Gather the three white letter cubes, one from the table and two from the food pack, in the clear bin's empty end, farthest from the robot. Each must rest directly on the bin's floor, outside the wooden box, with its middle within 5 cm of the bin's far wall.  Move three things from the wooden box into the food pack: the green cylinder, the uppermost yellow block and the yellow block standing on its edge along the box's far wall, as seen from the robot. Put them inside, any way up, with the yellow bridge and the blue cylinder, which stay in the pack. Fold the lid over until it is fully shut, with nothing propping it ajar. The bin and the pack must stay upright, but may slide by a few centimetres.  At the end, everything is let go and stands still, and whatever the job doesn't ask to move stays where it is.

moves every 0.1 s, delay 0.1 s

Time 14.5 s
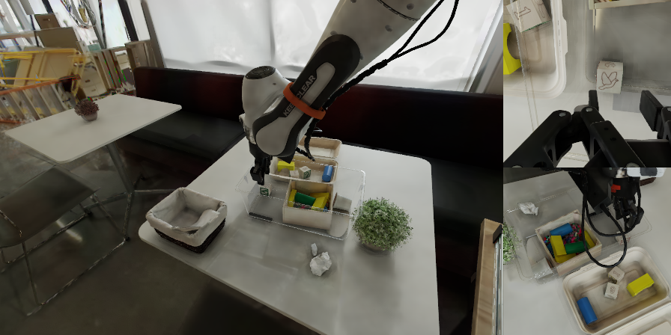C534 R501612406499598521461519410045e575483329

R538433506494476500500
R555456521493472501500
R564475531492471501500
R566497538491471501500
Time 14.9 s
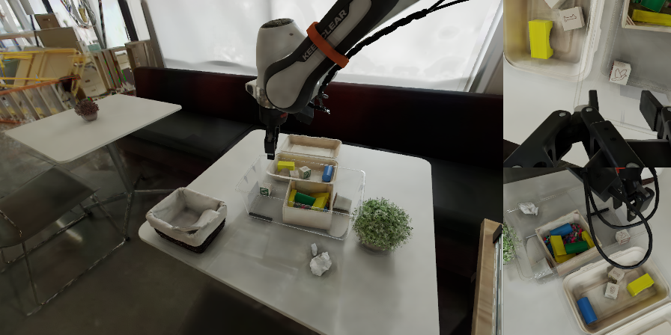C534 R511592411496598518481517403045e587472327

R561511540491472501500
R549529538491471502500
R539543536491469502500
R523556528492470502500
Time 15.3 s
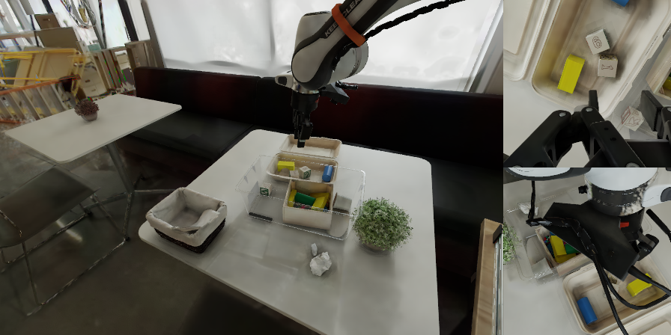C534 R532594423493599509508510401045e596471333

R511564523492473501500
R498562516493477501500
R491557512494481502500
R488546510496486503500
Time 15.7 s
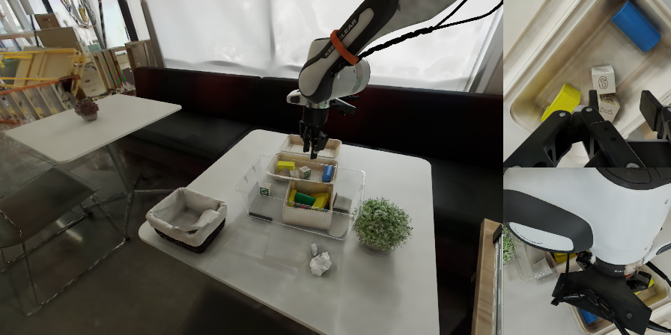C534 R541611427495600500534502406045e595478343

R488536509497490503500
R489526508499494504500
R491519507500496504500
R491512508500498504500
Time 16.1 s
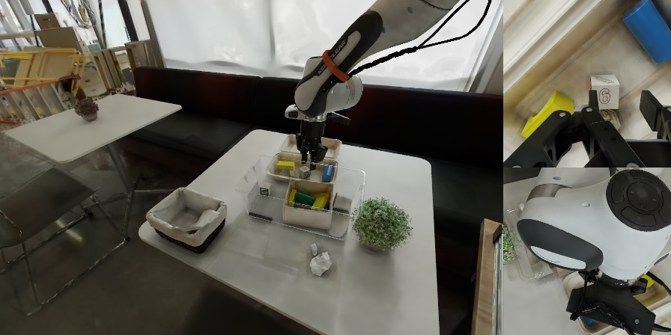C534 R540621426496600496544498410045e593484349

R492508508500499504500
R492506509500499504500
R492506509500499504500
R492506509500500504500
R493507508500500504500
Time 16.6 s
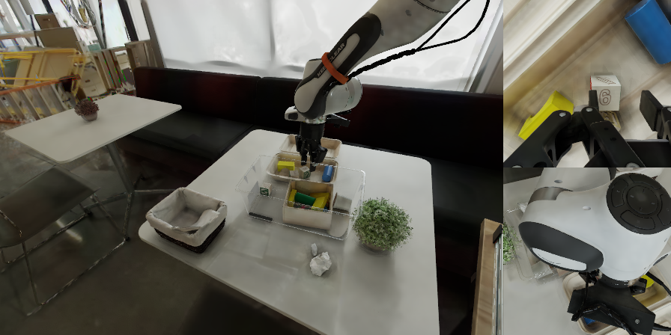C534 R540621427495600496544498410045e593485349

R494507508501500503500
R495506506
R497503503
R498501501
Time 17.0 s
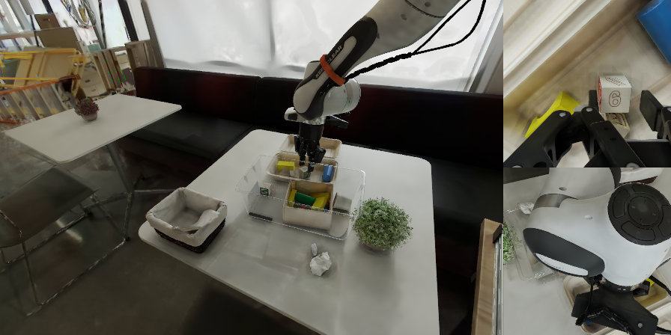C534 R539623428493600496544500410045e592486350

hold
R500498499
R500498499
R501498498
R501498498
R501498499
R501498499
R501498499
R501498499
R500502499
R499505500
R498508501
R497512501
R497513501
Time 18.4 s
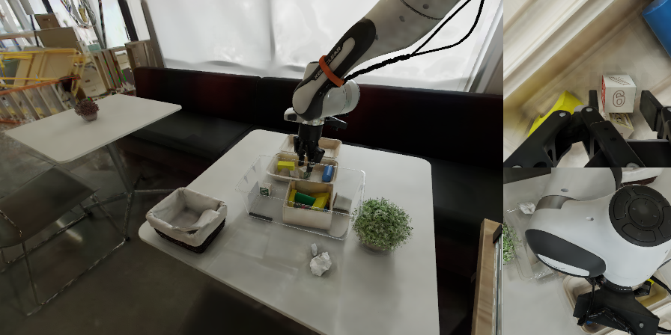C534 R538624429492600497544500410045e592487351

R497514501500501500500
R497513502
R497511502
R497509502
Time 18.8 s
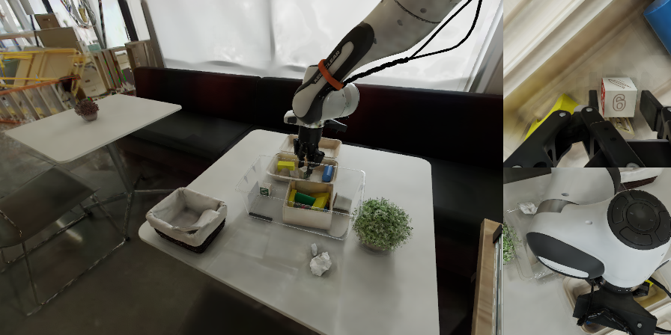C534 R538626429492600497544500410045e592488352

R497507502
R497506501
R497506501
R498505500
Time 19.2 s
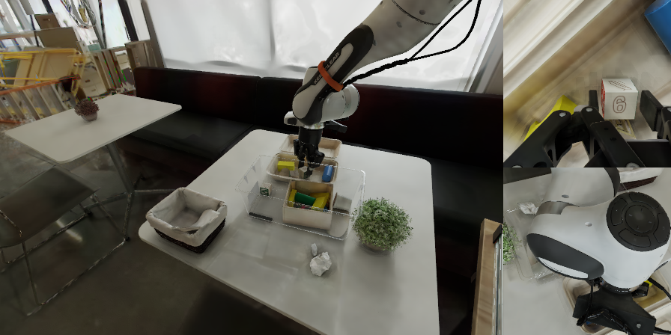C534 R538627428492600497544500410045e591488352

R499504500
R500502500500501500460
R500501500500501500460
R500500500500501500460
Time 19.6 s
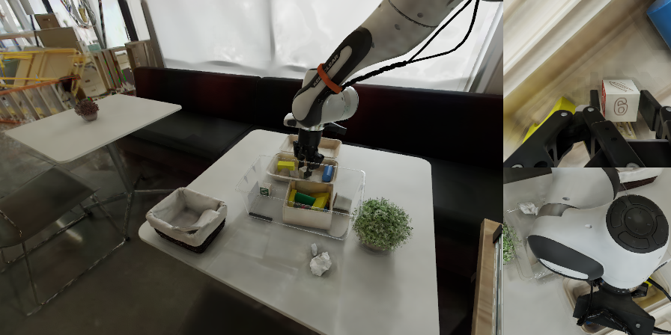C534 R538628428492600497544500410033e591489352

R500500500500501500468
R500500500500501500471
R500500500500501500471
R500500500500500500471
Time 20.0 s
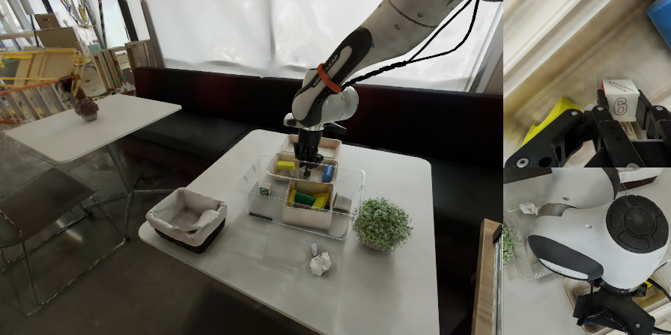C534 R538628428492600497544501410030e591489352

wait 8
R502490498
R504480497
R506460498
R508443498
R507425492498507499490
R507415486497514498490
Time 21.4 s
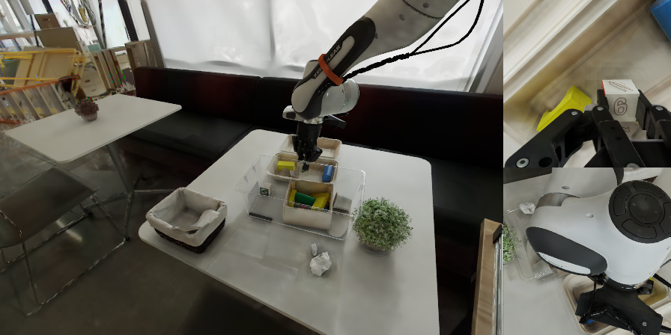C534 R536620431490600498543503410030e592485350

R497418474497521498490
R487425462498524498490
R473446448498525497490
R464464440498525497490
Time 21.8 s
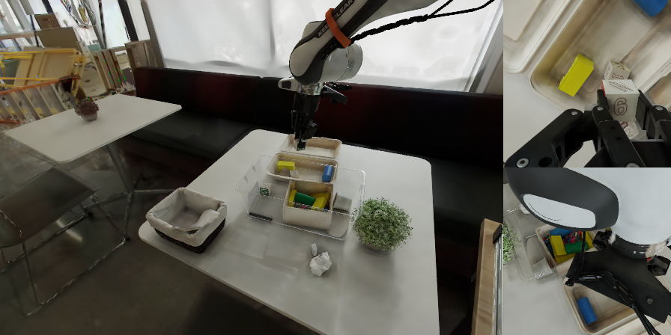C534 R530597428488599500523503403030e596476341

R459484438498523496490
R458498442498522496490
R458514451499522496490
R457525460500523496490
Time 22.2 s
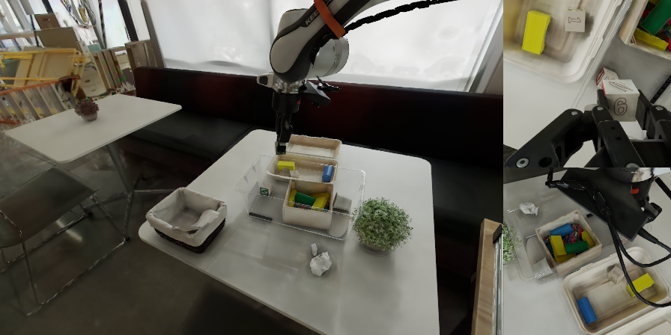C534 R512591409488599499499499400030e592472332

R464542471501524497490
R469556479502524497490
R480563490502522497490
R488564498502520497490
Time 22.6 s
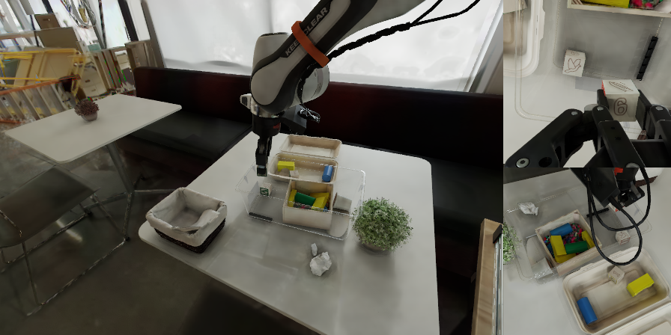C534 R499603397489599500475497403030e584477331

R494556506503514497490
R497548510503510498490
R498536511502506498490
R498528510502503498490
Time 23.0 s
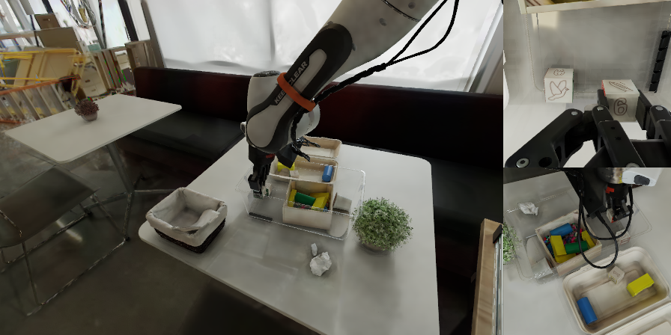C534 R496621395490600502461498408030e575485334

R499518508
R499512507
R500505506
R501502505
